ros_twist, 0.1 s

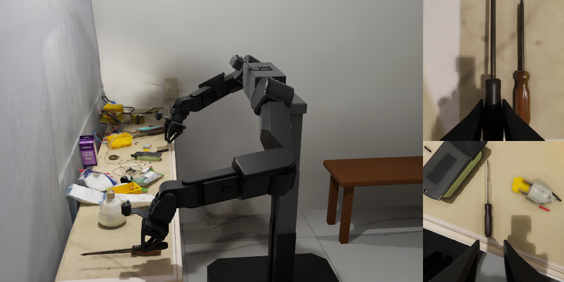R 471 -269 53, 41 14 -90, 35 -93 1, 29. L 550 602 56, 42 0 -91, -1 -100 -1, 23. Base. Camera 484 1768 787, -9 -93 -34, -99 10 0

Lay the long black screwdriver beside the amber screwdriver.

right_twist: {linear: {x: -0.011, y: 0.012, z: -0.002}, angular: {x: 0.01, y: 0.01, z: 0.04}}
right_gripper: {position: 0.030}
left_twist: {linear: {x: 0.000, y: 0.000, z: 0.000}, angular: {x: 0.00, y: 0.00, z: 0.00}}
left_gripper: {position: 0.000}
cmd_vel: {linear: {x: 0.000, y: 0.000}, angular: {z: 0.00}}
